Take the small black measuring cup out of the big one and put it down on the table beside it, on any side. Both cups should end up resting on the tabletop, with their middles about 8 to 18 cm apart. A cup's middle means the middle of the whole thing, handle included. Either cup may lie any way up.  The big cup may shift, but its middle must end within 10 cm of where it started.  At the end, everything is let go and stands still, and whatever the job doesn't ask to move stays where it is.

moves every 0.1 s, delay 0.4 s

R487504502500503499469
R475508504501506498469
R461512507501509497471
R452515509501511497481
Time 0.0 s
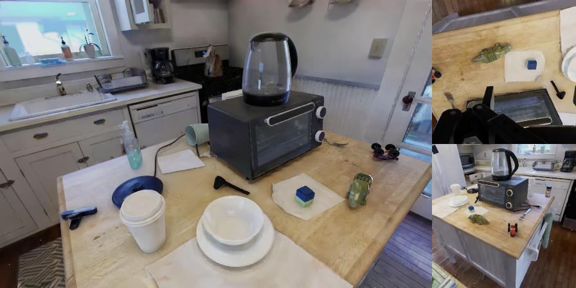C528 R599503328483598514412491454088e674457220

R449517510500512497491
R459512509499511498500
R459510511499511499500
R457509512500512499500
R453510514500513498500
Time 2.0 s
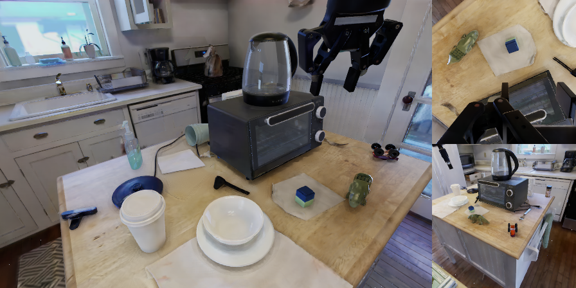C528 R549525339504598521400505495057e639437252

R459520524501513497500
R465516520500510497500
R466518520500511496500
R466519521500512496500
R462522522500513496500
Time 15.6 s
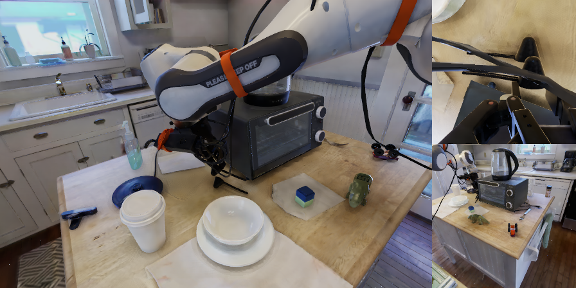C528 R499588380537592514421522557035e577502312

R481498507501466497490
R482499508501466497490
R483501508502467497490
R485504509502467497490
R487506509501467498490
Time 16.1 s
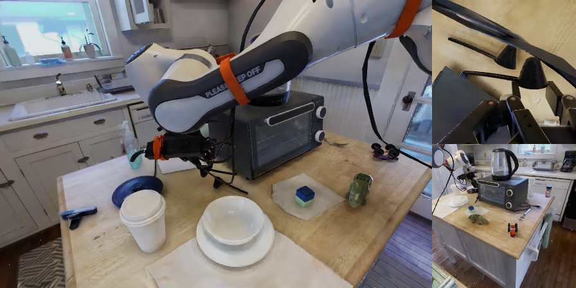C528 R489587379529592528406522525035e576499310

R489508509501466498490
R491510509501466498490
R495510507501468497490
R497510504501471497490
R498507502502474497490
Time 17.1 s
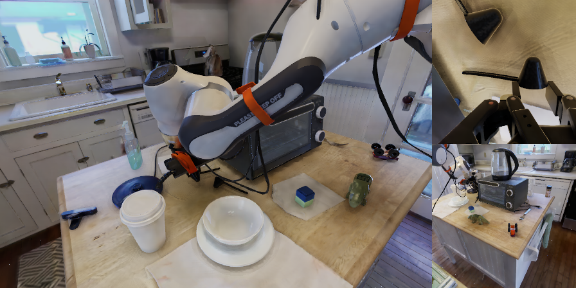C528 R479596384504592540411521460035e580496315

R502503501502491498490
R501503501502493498490
R501503501502494498490
R501503501502494498490
R501503501502494498490
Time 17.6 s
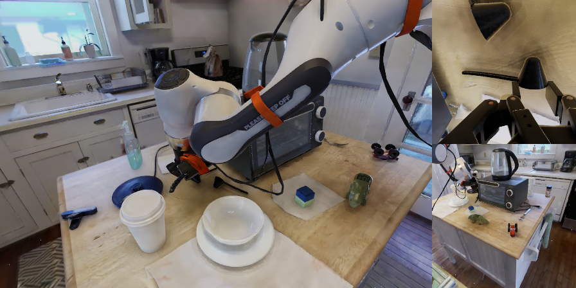C528 R478597384498592540418521447035e582494316

R501503501502494498490
R501503502502494498490
R501502502502495499490
R500501501501497499490
hold
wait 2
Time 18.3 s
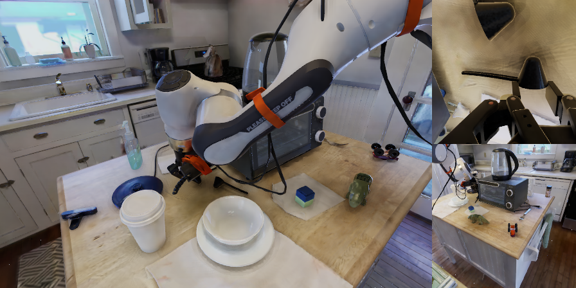C528 R479598384497591541420523444035e582493316

R500500501501499500522
R500500501501499500522
R500500501500500500522
R500499500500500500515
R498497500500500500506
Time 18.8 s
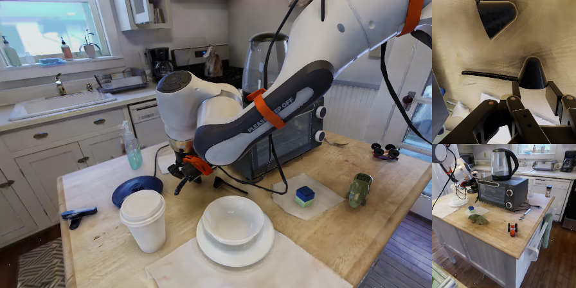C528 R479598384497591541421523443035e582493316

R497497499
R497497499
R498497500
R499498502
R499498502
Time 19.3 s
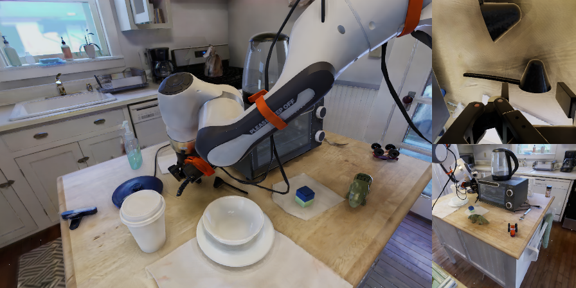C528 R479599384497591542422524442057e583493316

R500498502
R500499502
R500492499
R500486497
R499468494
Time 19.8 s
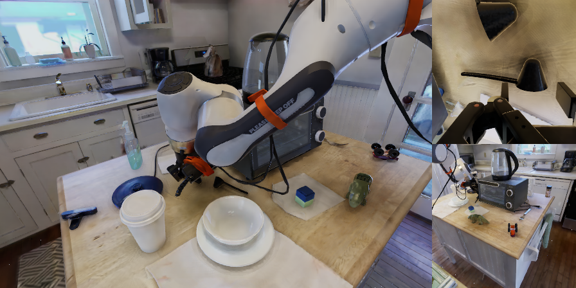C528 R479598384497591541422524442057e583493316

R500454491
R502452492
R505457492
R508475491498501498500
R509491491497501498500
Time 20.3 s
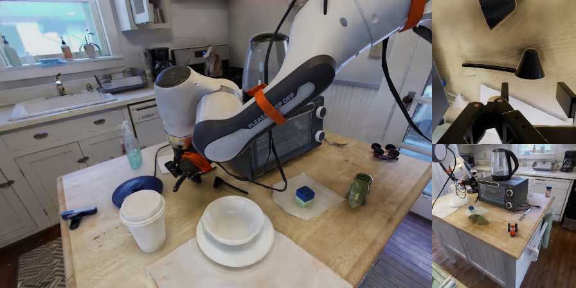C528 R477595384496591542422523442057e583492316

R510502490496501498500
R509506491496502499500
R509506491496502499500
R508504491496502499500
R506502493497501499500
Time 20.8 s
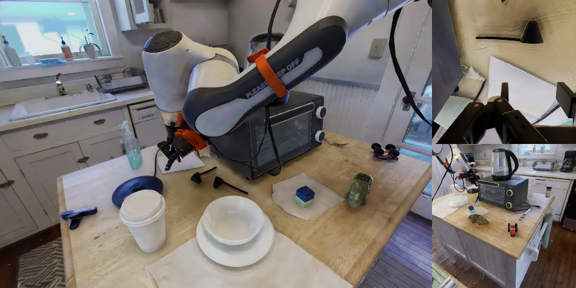C528 R476579385496589545422525443057e584485314

R505500495
R503498497
R502499499
hold
hold
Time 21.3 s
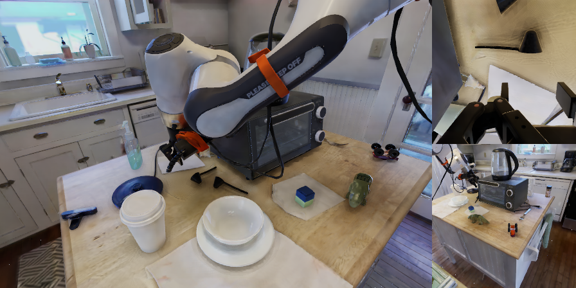C528 R477581383497591542422524443057e585485314

hold
hold
hold
hold
hold
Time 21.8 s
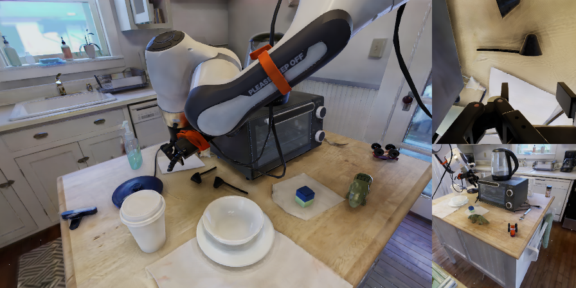C528 R478581382497591542422524443057e585483314

hold
hold
hold
hold
hold
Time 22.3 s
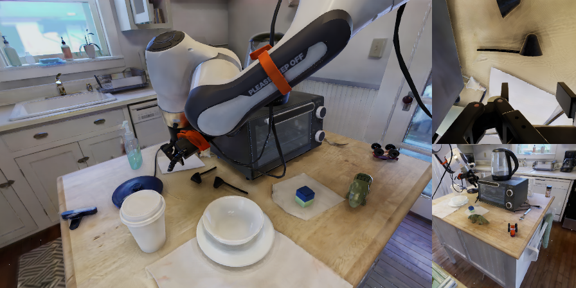C528 R478581382497591542422524443057e585483314

hold
hold
hold
hold
hold
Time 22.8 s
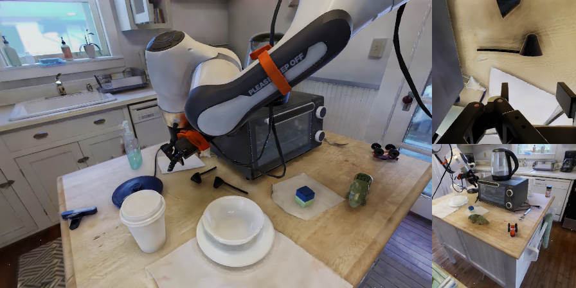C528 R478581382497591542422524443057e585483314

hold
hold
hold
hold
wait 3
R498500501
done
